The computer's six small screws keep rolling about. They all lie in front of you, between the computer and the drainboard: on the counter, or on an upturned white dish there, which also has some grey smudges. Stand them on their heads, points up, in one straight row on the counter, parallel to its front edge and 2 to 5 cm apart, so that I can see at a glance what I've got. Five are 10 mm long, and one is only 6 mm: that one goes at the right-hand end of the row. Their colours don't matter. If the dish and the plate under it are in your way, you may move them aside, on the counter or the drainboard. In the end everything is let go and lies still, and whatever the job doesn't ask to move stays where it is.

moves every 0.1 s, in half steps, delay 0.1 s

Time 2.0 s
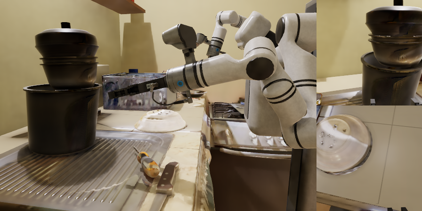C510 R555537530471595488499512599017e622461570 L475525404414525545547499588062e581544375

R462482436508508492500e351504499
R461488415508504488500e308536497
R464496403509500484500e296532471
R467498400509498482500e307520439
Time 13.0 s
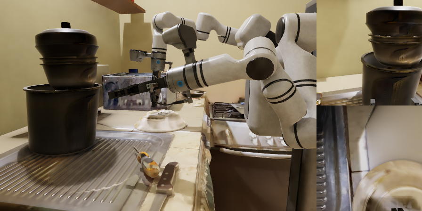C510 R499551487489599491526511596005e553472522 L475525404414525545547499588062e581544375

R545494525471482517500e555530650
R549500526472482517500
R551500526472482517500
R554502523473484522500
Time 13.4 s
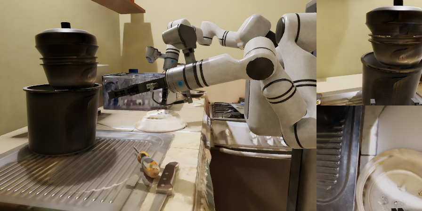C510 R509549490480593468508534594005e564477552 L475525404414525545547499588062e581544375

R554506523475486522500
R554510523477486525500
R552510521478488527500
R555514519482488528500
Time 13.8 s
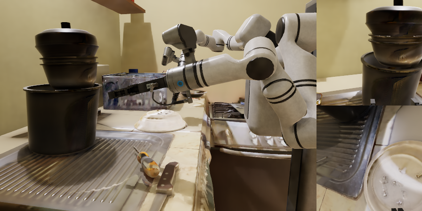C510 R519549493469580449488550586005e585485570 L475525404414525545547499588062e581544375

R551516518484490529500
R545518516485494531500
R544520514487496532500
R541522511491496535500
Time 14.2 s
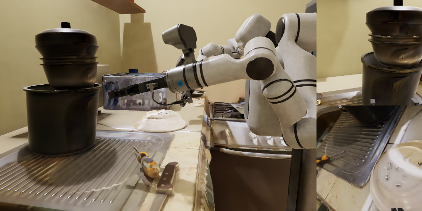C510 R528551496457565438466552578005e609495576 L475525404414525545547499588062e581544375

R535522509492498535500e622586465
R529522508493502533500
R526522505493502533500
R520520501494504536500
